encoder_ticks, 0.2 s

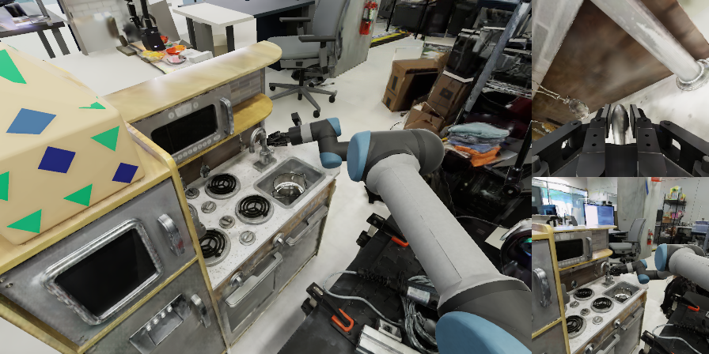R joints -218 3 34 -154 -21 -8, 908 -252 61, 71 63 -32, 20 -61 -77, 22. Camera 230 393 737, 53 -51 -68, -69 -72 0
-435,2081,2434,301,1808,1962,22

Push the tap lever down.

-433,2088,2427,313,1804,1981,23
